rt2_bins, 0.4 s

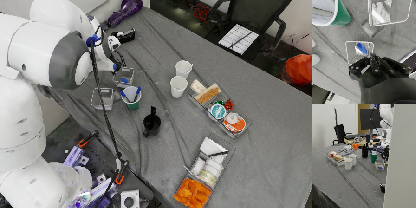R 498 271 82, 8 -10 -99, -49 86 -13, 2. Camera 182 -291 894, 35 29 -89, 64 -77 0

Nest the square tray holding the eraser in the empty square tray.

0 127 128 161 127 128 69 254
